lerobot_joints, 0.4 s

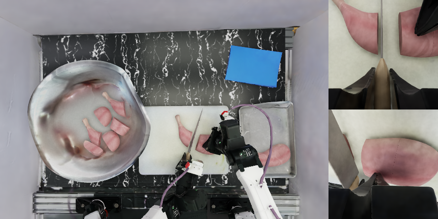R joints 13 100 67 -49 -16 33, 291 -171 57, 7 29 -95, -29 -91 -30, 0. L joints -71 113 68 -4 -43 -35, 238 -94 51, 80 -24 -55, -30 -95 -1, 20. Camera 455 0 852, -2 1 -100, 0 -100 -1
{"right_j1.pos": 13.3, "right_j2.pos": 100.5, "right_j3.pos": 67.0, "right_j4.pos": -48.7, "right_j5.pos": -16.1, "right_j6.pos": 33.0, "right_grip.pos": 0, "left_j1.pos": -71.3, "left_j2.pos": 112.5, "left_j3.pos": 67.6, "left_j4.pos": -3.6, "left_j5.pos": -42.8, "left_j6.pos": -34.6, "left_grip.pos": 23}

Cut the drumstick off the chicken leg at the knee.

{"right_j1.pos": 13.3, "right_j2.pos": 101.4, "right_j3.pos": 66.3, "right_j4.pos": -47.0, "right_j5.pos": -15.2, "right_j6.pos": 32.2, "right_grip.pos": 0, "left_j1.pos": -75.7, "left_j2.pos": 105.4, "left_j3.pos": 71.3, "left_j4.pos": -17.7, "left_j5.pos": -45.4, "left_j6.pos": -38.8, "left_grip.pos": 0}
